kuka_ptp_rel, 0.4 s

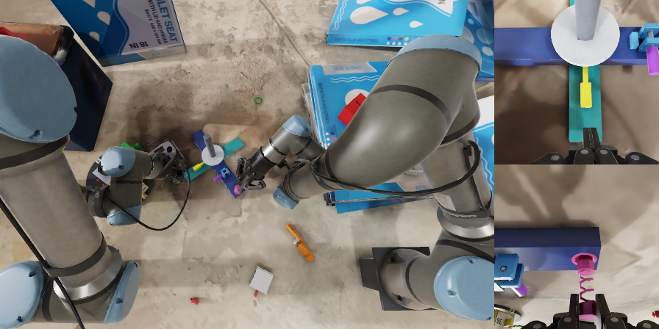R joints -37 -141 -119 9 133 115, 293 23 84, -41 57 -71, -81 -58 0, 17. L joints -91 -127 -151 22 74 51, 350 229 87, 22 -31 -93, -81 -58 0, 0. Camera 75 7 945, 33 -1 -94, -1 -100 1

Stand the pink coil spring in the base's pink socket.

R: PTP_REL {A1 -0.04, A2 -0.20, A3 0.07, A4 0.10, A5 0.02, A6 -0.04}
R: GRIP(0.0)
L: GRIP(0.1)
